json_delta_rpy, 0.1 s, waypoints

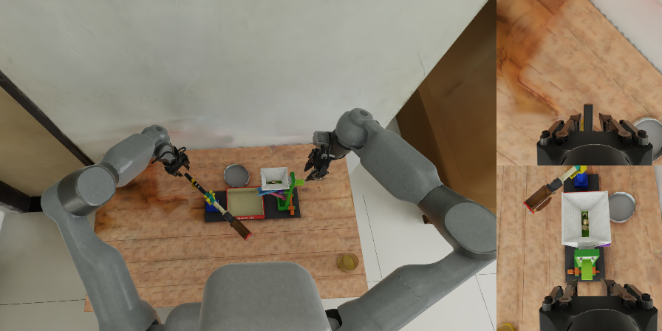R 495 -240 280, -1 25 -97, 100 0 -1, 37. L 586 208 140, 10 -12 -99, 69 -70 15, 30. Camera 48 -18 1272, 44 -2 -90, -4 -100 0

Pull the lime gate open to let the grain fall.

{"right": {"position": {"x": -2.0, "y": 1.5, "z": -9.9}, "rotation": {"roll": 0.9, "pitch": 0.3, "yaw": 0.1}, "grip": 0.41}, "left": {"position": {"x": -1.6, "y": -0.2, "z": -0.8}, "rotation": {"roll": 0.2, "pitch": 0.0, "yaw": -0.5}}}
